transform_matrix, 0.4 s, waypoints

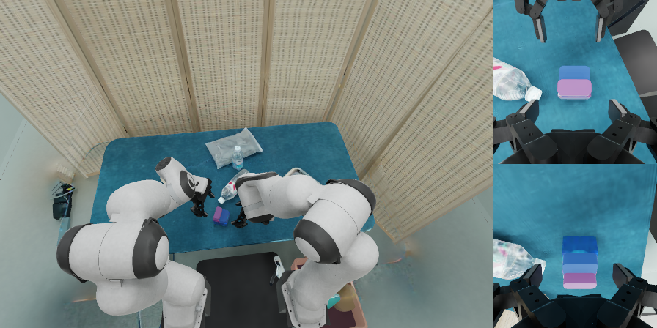R 306 27 93, 16 58 -80, -97 26 0, 85. L 333 143 136, -11 -41 -90, -96 28 0, 85. Camera -158 12 1217, 55 -4 -84, -5 -100 1
right matrix: -0.208 -0.965 0.157 0.306 -0.770 0.261 0.582 0.027 -0.603 0.000 -0.798 0.093; gripper: 0.085
left matrix: -0.253 -0.961 -0.114 0.333 -0.869 0.278 -0.410 0.143 0.426 -0.005 -0.905 0.136; gripper: 0.085

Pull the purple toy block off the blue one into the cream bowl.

right matrix: -0.221 -0.961 0.166 0.309 -0.761 0.276 0.587 0.058 -0.610 0.004 -0.792 0.057
left matrix: -0.254 -0.961 -0.113 0.328 -0.869 0.278 -0.410 0.127 0.425 -0.006 -0.905 0.102
